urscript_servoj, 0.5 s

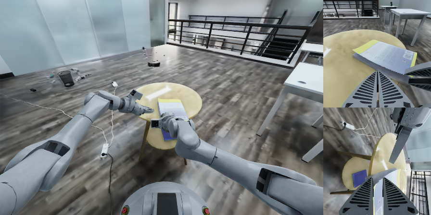R joints -44 -23 -61 -106 -57 -54 40, 500 23 45, 80 20 -57, 58 1 81, 26. L joints 39 25 20 -76 -6 36 -48, 571 90 59, 53 -62 -58, -76 -65 0, 0. Base. Camera -112 26 584, 81 0 -59, 1 -100 0
servoj([-0.7671, -0.3944, -1.0638, -1.8519, -0.9894, -0.9385, 0.7047]) # right
rq_move(199) # right
servoj([0.6833, 0.4424, 0.3537, -1.3347, -0.1022, 0.6211, -0.8383]) # left
rq_move(255) # left
set_base([0.000, 0.000, 0.0000])

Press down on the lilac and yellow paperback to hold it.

servoj([-0.9166, -0.3832, -1.0151, -1.8301, -0.9836, -0.8825, 0.3609]) # right
rq_move(198) # right
servoj([0.6566, 0.3813, 0.3877, -1.2564, -0.0842, 0.5845, -0.7999]) # left
rq_move(254) # left
set_base([0.000, 0.000, 0.0003])
